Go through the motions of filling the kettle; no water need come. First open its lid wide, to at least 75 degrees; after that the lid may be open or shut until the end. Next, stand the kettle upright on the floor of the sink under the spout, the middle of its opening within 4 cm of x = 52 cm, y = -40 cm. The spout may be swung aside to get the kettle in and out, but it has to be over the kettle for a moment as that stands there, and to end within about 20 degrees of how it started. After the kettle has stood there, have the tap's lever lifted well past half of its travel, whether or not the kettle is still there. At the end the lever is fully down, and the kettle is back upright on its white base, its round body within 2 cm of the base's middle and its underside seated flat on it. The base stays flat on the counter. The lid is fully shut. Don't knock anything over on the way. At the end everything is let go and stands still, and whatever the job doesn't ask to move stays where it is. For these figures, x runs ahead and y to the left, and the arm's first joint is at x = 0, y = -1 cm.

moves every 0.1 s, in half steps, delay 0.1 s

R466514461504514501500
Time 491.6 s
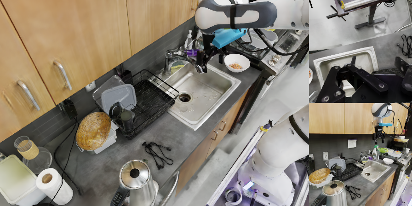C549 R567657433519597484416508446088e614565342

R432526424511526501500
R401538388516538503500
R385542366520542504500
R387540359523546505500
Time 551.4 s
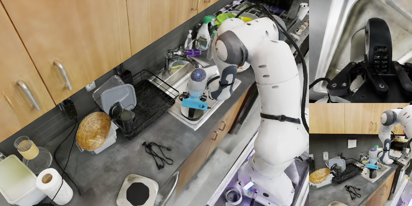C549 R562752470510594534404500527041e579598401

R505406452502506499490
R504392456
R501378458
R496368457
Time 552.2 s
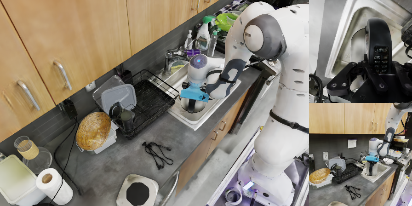C549 R559724462511593534405501530041e590577380

R489372423
R483402398503496501490
R472438368503494501490
R466462349501494502490
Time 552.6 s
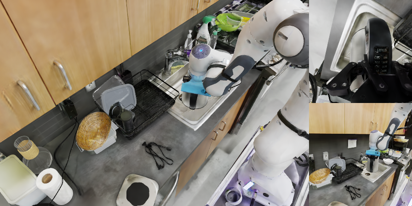C549 R558707452512593534404502529041e599568363

R454472345
R443472348
R430470361506502504490
R419466373508504506490
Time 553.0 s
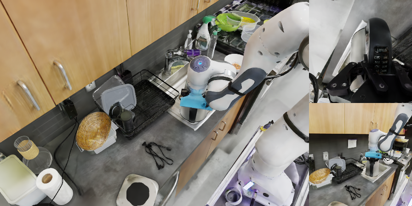C549 R553707429512594532403504525041e604565350

R411466378508506506490
R407468381508506506490
R403470381506506506490
R402472379506506506490
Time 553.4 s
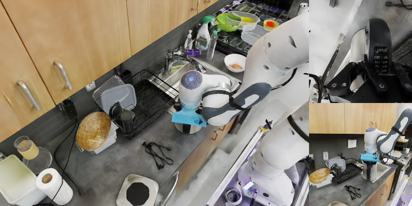C549 R542705409512594532403504525041e607565341

R400474378506506506490
R399476376506508504490
R395474377506508504490
R389476377504508505490
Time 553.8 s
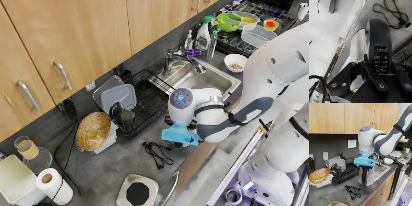C549 R532705389511594533403502525041e607565338

R385480376503506503490
R384486374501506502490
R384494374501508502490
R386498374498508501490
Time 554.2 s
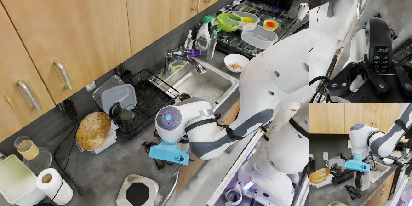C549 R520702371510593536403500526041e603565337

R383504371498508501490
R380508367497508499490
R372514364497508499490
R367518361497508499490
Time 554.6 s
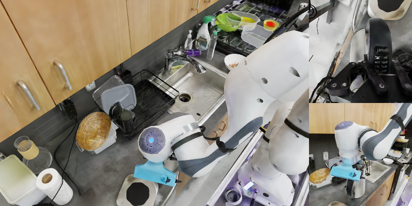C549 R508703353510593535404500526041e593567339

R362524367500506500490
R362530373502506499490
R362536378502506499490
R365538381502506499490
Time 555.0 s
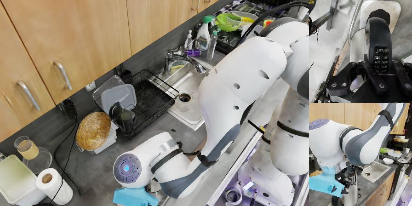C549 R493705334509594534404500526041e577571343

R395532413504508499490
R425524447504508499490
R455516479506508498490
R472508499506506500490
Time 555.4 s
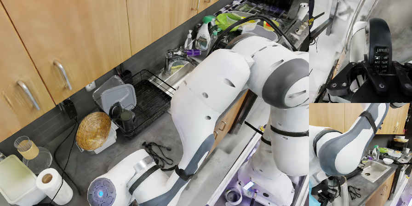C549 R481708321510594532404501527041e563579344

R480502504509506501490
R482500502507506502490
R485500499504504501490
R487504494
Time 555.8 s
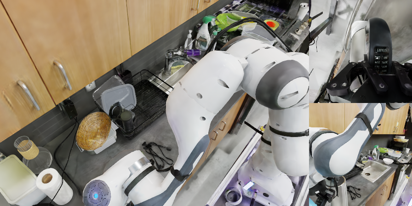C549 R479709322511593534404501529041e561580345

R494506494
R499506496
R502504499
hold
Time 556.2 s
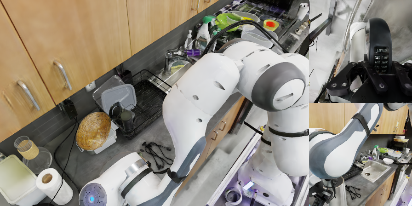C549 R478709321511593534404501530041e559582345

R501498504
R501496504
R501496502
R503496501
R503496501
R503496501
R503496501
R503496501
R503510501503498501490
R503524501
R503524501
R504536499
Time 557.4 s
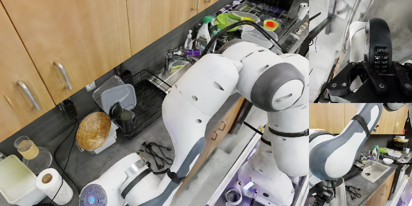C549 R478710322511593535404500529041e559582345

R503542497502502499490
R503544495
R502540493
R499536492
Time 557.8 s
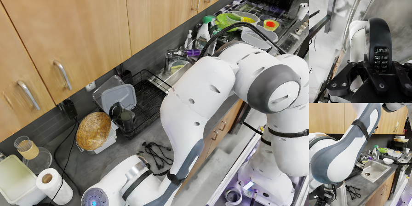C549 R479713323512592537404500529041e557583344

R495532491e485512488
R492530490e489510485
R492528490
R496526487
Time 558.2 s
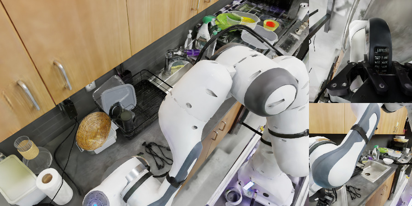C549 R479715323512592538404500528041e556584343

R497526486494502500490
R497526486494504500490
R498528488494504500490
R497526486494504500490
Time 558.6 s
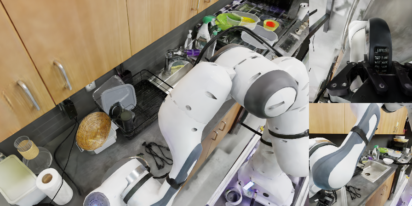C549 R478716323511592539404500528041e556584343

R497524486494502500490
R497522486494502502490
R497520486494502502490
R497520486
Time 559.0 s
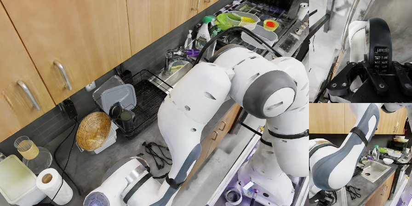C549 R478717323511592538404500528041e556585343

R499518490
R502514493
R503510495
R503510495
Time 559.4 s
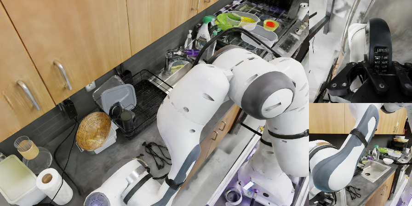C549 R478718322511592537404500529041e555585342

R503510495
R503510495
R503510495
R503508495
R501508496
R501508496
R503508495
R503508495
R503508495
R503508495497500499519
R503508495497500499519
R503508495497500499519
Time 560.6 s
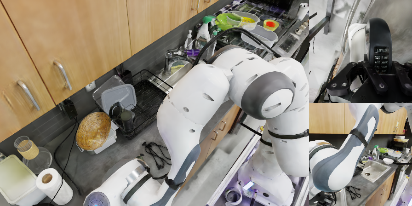C549 R478718322511592537404499529045e555585342

R504508499499500498512
R508508504
R506508504
R506506504
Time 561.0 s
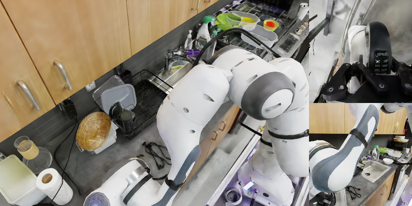C549 R478719321510593536404499529060e555585342

R504504505
R502502506
R502498506
R501498504
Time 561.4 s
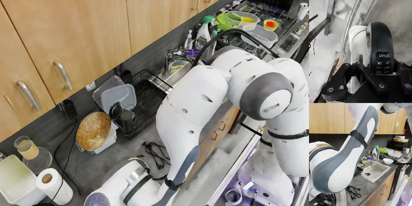C549 R478720321511593536404500529060e555585342

R501498504
R499454498
R496412495
R497372499
R501346502
R508346512
R516356522
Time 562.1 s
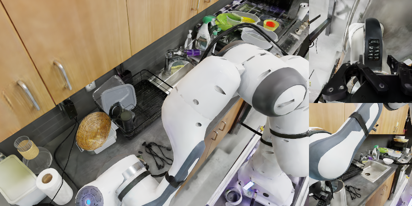C549 R476706321511593535405499531060e560581342

R524396540501496497500
R530430557501496496500
R536468570501496496500
R541496579503496495500
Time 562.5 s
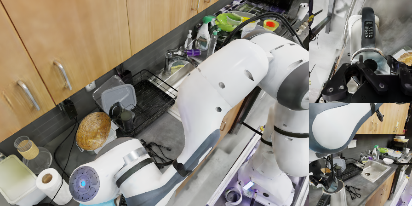C549 R476690325510593535405498531060e569575342

R542518575501496496500
R538532569
R528526552
R523528543500494500500
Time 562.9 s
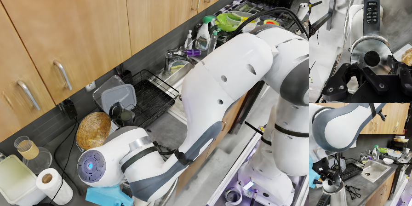C549 R480693335513593535405501532060e572574344

R518526534503492501500
R515526531503492501500
R511518526503492503500
R508518523503492503500
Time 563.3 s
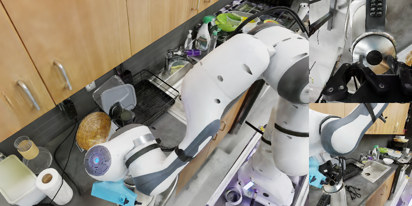C549 R482697339514593534406502533060e572574345

R505518521503492503500
R504520520505492503500
R503520520505492503500
R501522516503494501500
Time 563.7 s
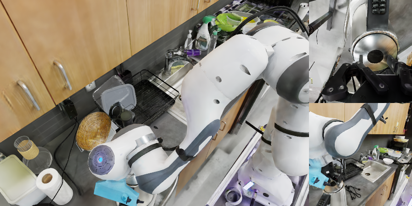C549 R483699340513593534405502532060e572574345

R501524515503494501500
R498524513503494503500
R497520511503494503500
R497516509503496503500
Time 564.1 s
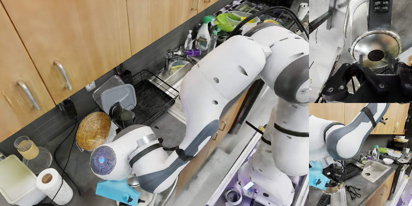C549 R484701341513593535405502531060e571574345

R499514509
R499514509
R499514509
R499514509
R501514508
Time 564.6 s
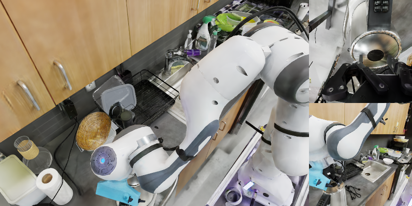C549 R483702342512593535405501531061e571574345

R502514506
R502512506
R503512503
R503512503
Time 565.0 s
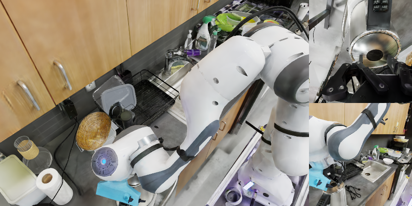C549 R483702342511593536405500530061e571574345

R503512503
R503512503
R503512503
R503512503
R503512503
R503512503
R503492501
R502472499
R497450484500498500510
R491430467500498500510
R484412440499498498525
R485400417501500496518
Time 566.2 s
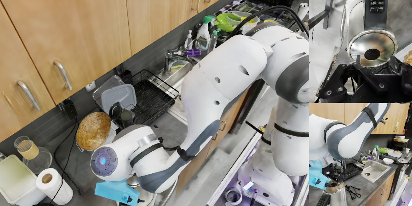C549 R481699341510593536405498530072e572574345

R493418429501500496516
R500440449498500494506
R508462474
R511474488498502494500
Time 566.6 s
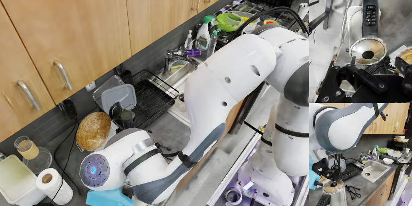C549 R479691332509593537404498528089e573573343

R512476492500502494500
R512476492500502494500
R509478490
R505482490
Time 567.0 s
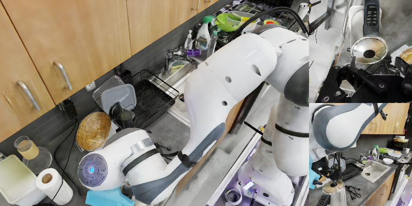C549 R479690332511592537405499530089e573573342

R504488492
R503494497
hold
hold
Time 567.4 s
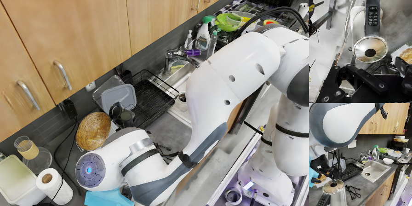C549 R480688331511592536404500529089e574573342

hold
hold
hold
hold
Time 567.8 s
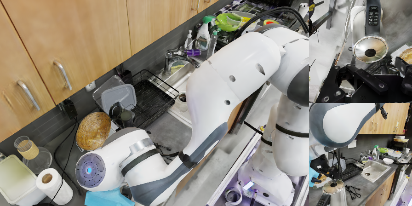C549 R480688331512592536404500529089e574573342

hold
hold
hold
hold
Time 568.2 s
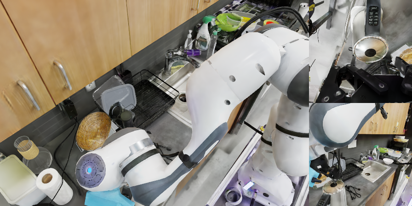C549 R480688331512592536404501529089e574573342

hold
hold
hold
hold
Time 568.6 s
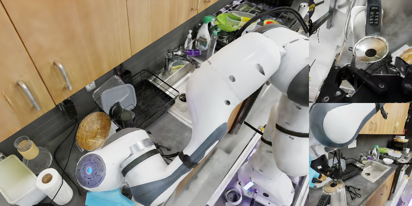C549 R480688331512592536404501529089e574573342

done
